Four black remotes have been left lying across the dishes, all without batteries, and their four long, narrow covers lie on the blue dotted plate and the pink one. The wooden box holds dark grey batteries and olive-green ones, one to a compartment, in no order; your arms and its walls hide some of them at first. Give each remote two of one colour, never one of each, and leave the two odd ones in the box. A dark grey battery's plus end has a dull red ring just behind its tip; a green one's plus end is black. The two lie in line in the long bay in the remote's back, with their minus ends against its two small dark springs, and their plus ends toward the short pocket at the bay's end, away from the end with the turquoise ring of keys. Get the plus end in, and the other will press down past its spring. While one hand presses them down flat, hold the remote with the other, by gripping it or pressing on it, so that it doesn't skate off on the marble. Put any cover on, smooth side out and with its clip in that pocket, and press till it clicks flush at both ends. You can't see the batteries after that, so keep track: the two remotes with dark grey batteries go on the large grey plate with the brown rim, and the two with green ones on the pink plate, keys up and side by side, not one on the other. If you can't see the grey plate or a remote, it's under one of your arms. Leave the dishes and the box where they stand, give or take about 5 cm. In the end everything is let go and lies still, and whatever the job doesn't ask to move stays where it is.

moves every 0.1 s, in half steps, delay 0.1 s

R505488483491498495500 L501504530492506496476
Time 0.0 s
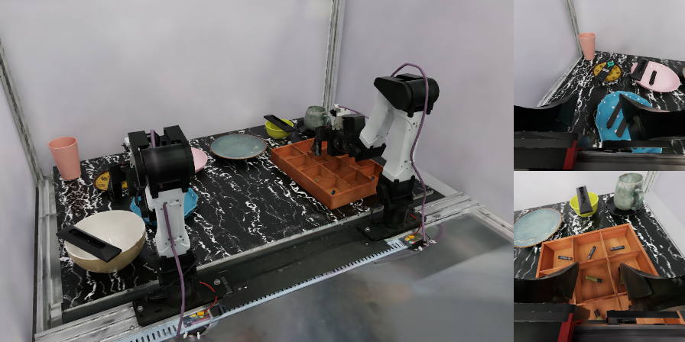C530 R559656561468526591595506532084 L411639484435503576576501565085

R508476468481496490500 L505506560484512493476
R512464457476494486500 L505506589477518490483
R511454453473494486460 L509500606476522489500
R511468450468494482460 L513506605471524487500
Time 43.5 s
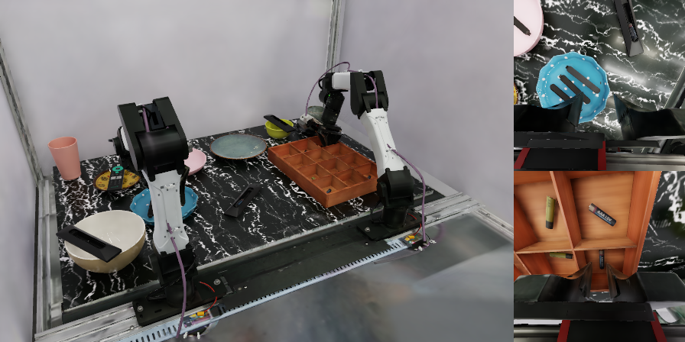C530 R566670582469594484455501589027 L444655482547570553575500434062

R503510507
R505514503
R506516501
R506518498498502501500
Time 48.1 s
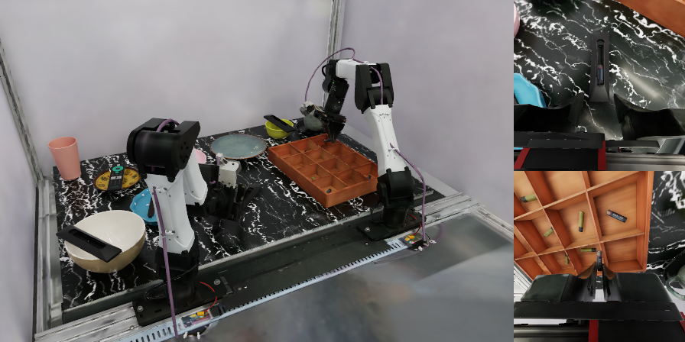C530 R567653569470593480479513597009 L482668486534547581592500461062

R428450450508556491491
R425462458508558491491
R427464461511562491491
R430464464511564491491
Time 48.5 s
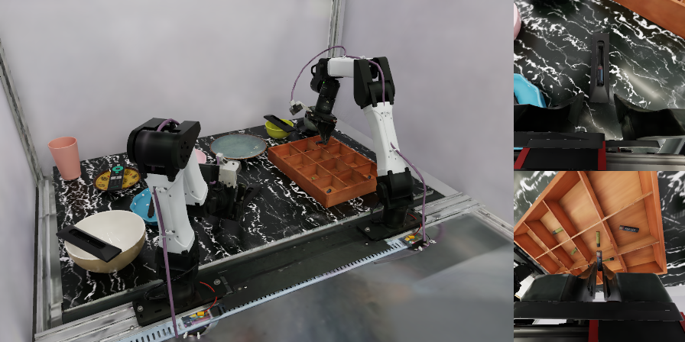C530 R556652558473595482503520598009 L482668487535547581592500461062

R429460463514564491491
R425458465515562493491
R426460462513562494491
R426462462513564494491
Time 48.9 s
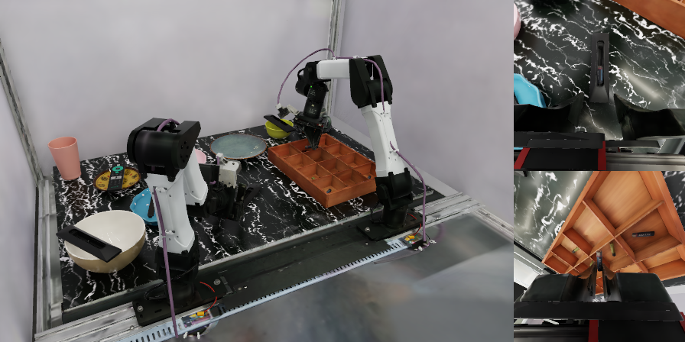C530 R546652549478596485531521593009 L482668487535547581592500461062

R427462461512564496491
R426464460512564496491
R426462460512564496491
R425464458512564496491
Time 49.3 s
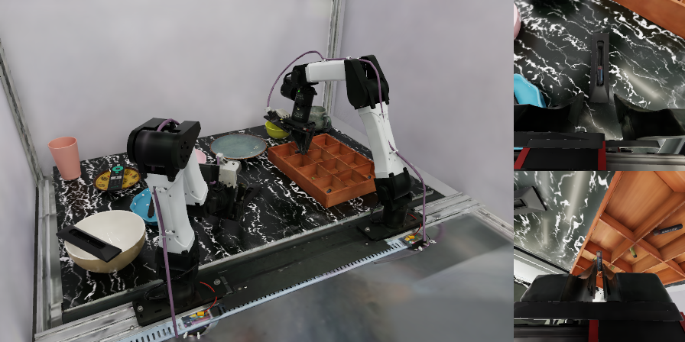C530 R536652540482598488556520580009 L482668487535547581592500461062

R425464458510564497491
R425464458512564498491
R423464459512564498491
R422464458512564498491
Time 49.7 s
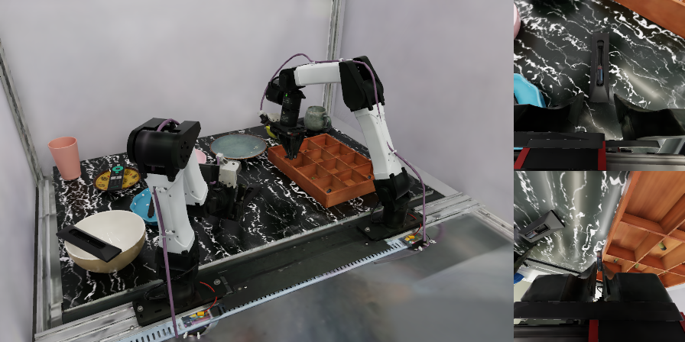C530 R524651529488599489579516559009 L482669486535547581592500461062

R420464459512564498491
R417466462510564500491
R414466464510564500491
R414470464509564498491
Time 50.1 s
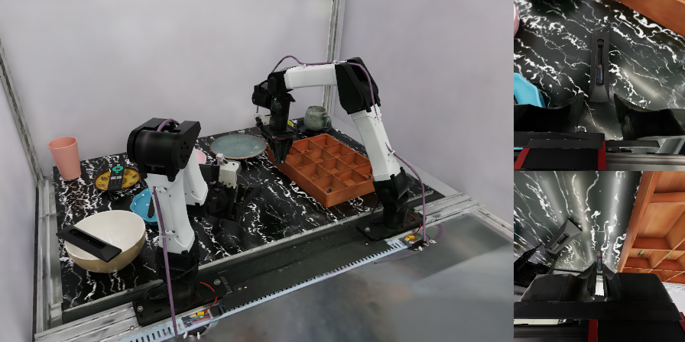C530 R515650522489599492591513539009 L482669486535547581592500461062

R419478457505564496491
R422480455503564495491
R424480454503564495491
R423478456503564495491
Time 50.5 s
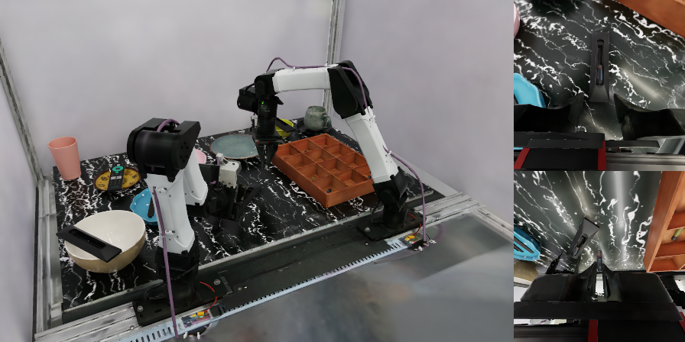C530 R504650513493599492599508512009 L482668486535547581592500461062

R424480454503564495491
R430498459503564495491
R439514462503562495491
R458510480506548498491
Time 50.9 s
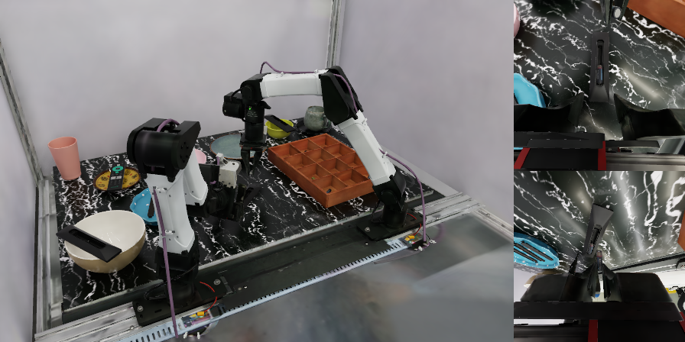C530 R493653504498599490598500481009 L482668486535547581592500461062

R470520498506542501491
R479526509507536502491
R484534513507532502491
R484530513508526504491
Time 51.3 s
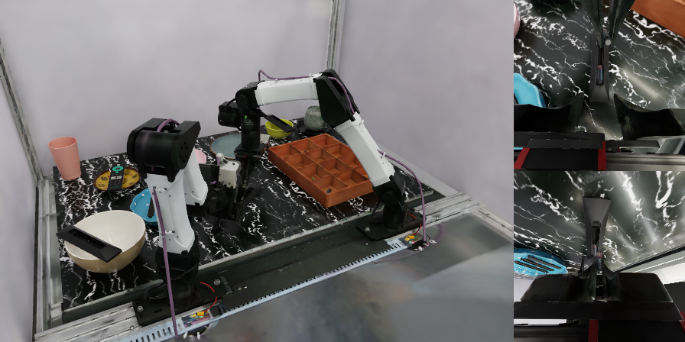C530 R492657503501599488594495467009 L482668486535547581592500461062

R481524515509518508491
R481518515510510510491
R483516514510506510491
R483512514510504510491
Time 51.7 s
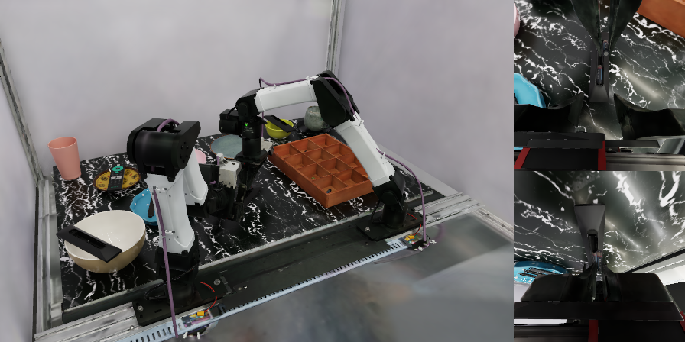C530 R492662503501599488592495460009 L482668486535547581592500461062

R484508513509502508491
R486508511509502508491
R488510510509500508491
R489508512509500508491
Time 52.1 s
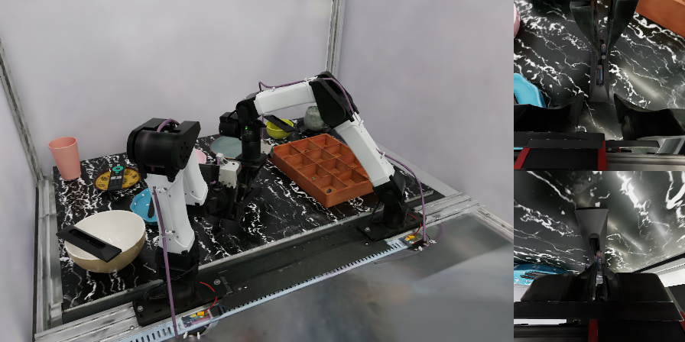C530 R492665503500599488591495459009 L482668486535547581592500461062

R489502512509500508491
R486496511509500508491
R489494512509500508491
R490494510509500508491
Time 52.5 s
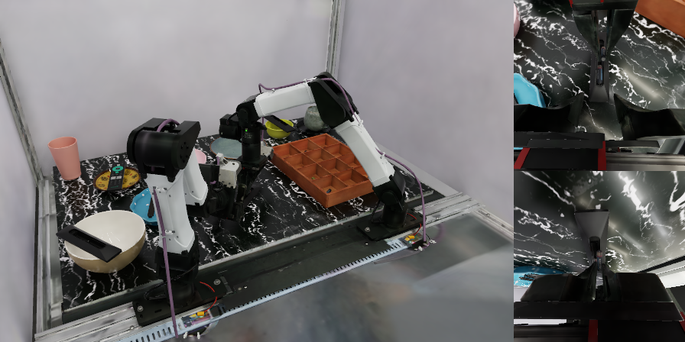C530 R491666503500599489591496459009 L482668486535547581592500461062

R490494510509500508491
R492492509508500507491
R493490508507500505491
R495490507507500505491
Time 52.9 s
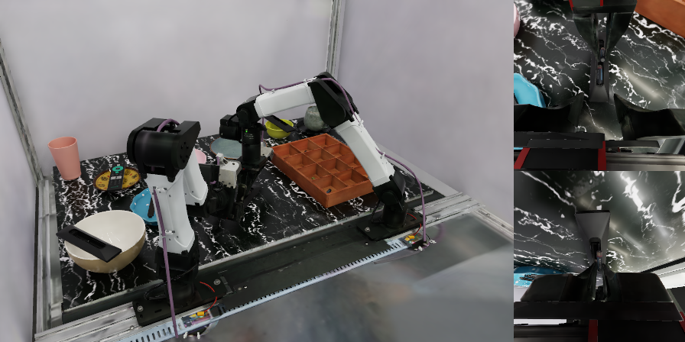C530 R491666503499599489591496459009 L482668486535547581592500461062

R495490507507500505491
R495490507505500503491
R495490507507500502491
R496490501
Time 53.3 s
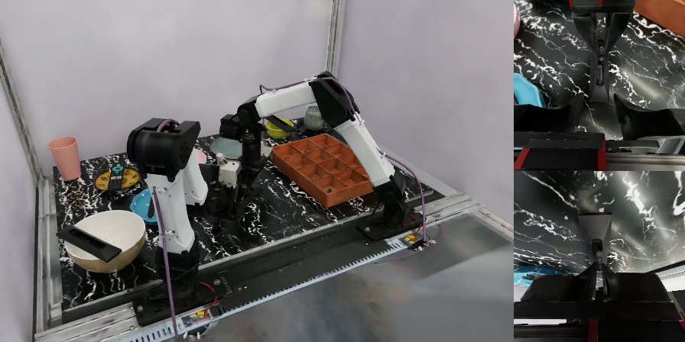C530 R490666505497600493591500459009 L482668486535547581592500461062

R499488496
R499488493
R499488493
R498490488 L498506501
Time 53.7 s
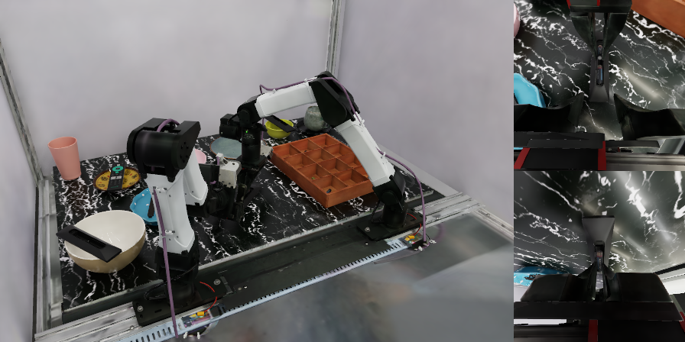C530 R490666505497600494591500459009 L482668486535547581592500461062

R497492484500500500491 L496510501
R499496486 L496510501
R501498489 L497512500
R505502496 L497512497
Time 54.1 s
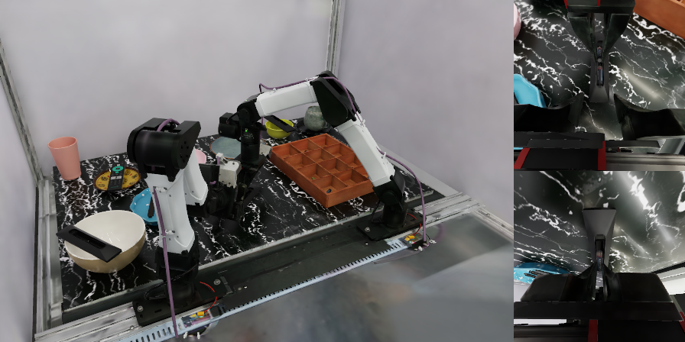C530 R489665503496600494591501460009 L482668487535546582592501461062

R506502501 L497512497
R506502501 L495512497
R506502501 L495512497
R506502501 L496512495497500500468
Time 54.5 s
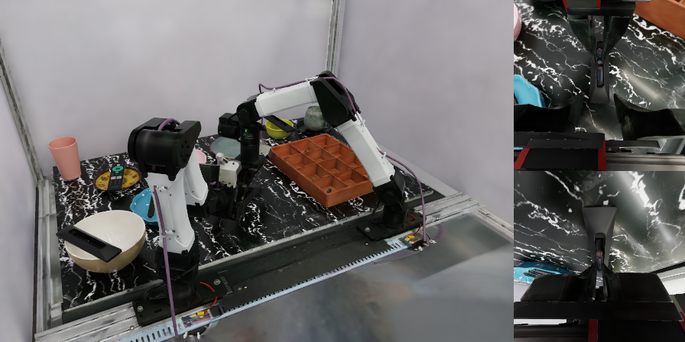C530 R489665503496600494591501459009 L483669487535546582592501461057

R506502501 L501510494499502498468
R506502501 L501506494500502500477
R506502501 L499506493500500500488
R506502501 L499506493497500500488
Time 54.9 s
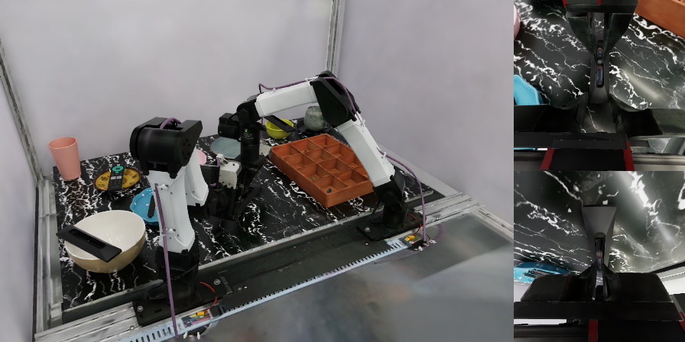C530 R489665503497600494591501459009 L483669487535545582592501461043

R503502500 L498506494497500500488
L499506496
L499506496
L499506496
L499506496
L499506496
L499506496
L499506496
L499506496
L499506496
L499506496
L499504496
L499504496
L499504496
R503504503 L499504496
R502506506499502498491 L499504496
R502512506 L499504496
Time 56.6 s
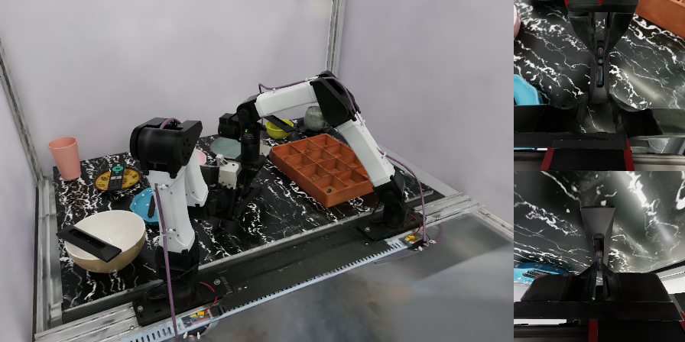C530 R490665503497600494591500459009 L483669487535545582592500460043

R501518504 L499504496
R501524504 L499504496
R498528504 L499504496
R492522509 L499504496
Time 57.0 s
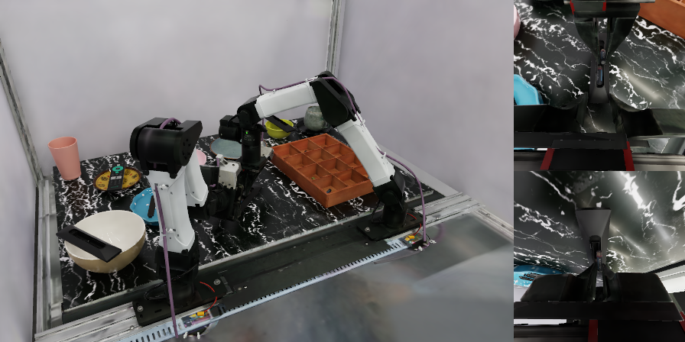C530 R491666502499600493591498459009 L483669487535545582592501460043

R494520512 L499504496
R498520517 L499504496
R501518520 L499504496
R503520526 L500504497
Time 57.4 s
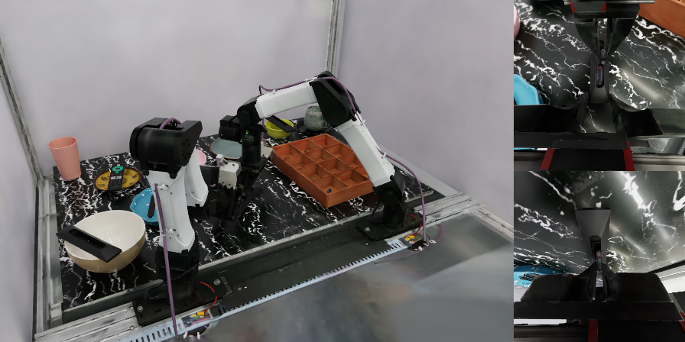C530 R491666503498600492591498459009 L483669487535546582592501460043

R505520532 L499504498
R504520527 L499504498
R500518518 L499504498
R496518508 L499504498
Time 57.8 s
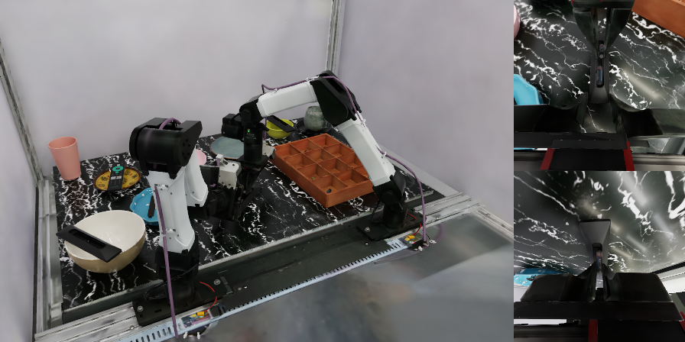C530 R492666506498600493590499456009 L483669487535546582592501460043

R495518504 L499504498
R495518504 L499504498
R495518504 L499504498
R495516504
